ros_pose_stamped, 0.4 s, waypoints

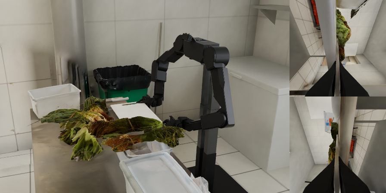R 317 -316 8, 100 2 1, 1 -1 -100, 7. L 313 101 6, 100 -5 1, -1 -1 100, 7. Camera 987 1685 833, -32 -88 -34, -94 34 0
right_pose: {position: {x: 0.3175, y: -0.3159, z: 0.0083}, orientation: {x: -0.505, y: 0.491, z: -0.501, w: 0.503}}
right_gripper: {position: 0.0071}
left_pose: {position: {x: 0.3130, y: 0.1014, z: 0.0060}, orientation: {x: 0.510, y: 0.484, z: 0.493, w: 0.513}}
left_gripper: {position: 0.0071}

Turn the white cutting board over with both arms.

right_pose: {position: {x: 0.3386, y: -0.3126, z: 0.0096}, orientation: {x: -0.498, y: 0.497, z: -0.502, w: 0.502}}
right_gripper: {position: 0.0000}
left_pose: {position: {x: 0.3349, y: 0.1013, z: 0.0067}, orientation: {x: 0.501, y: 0.494, z: 0.499, w: 0.507}}
left_gripper: {position: 0.0000}
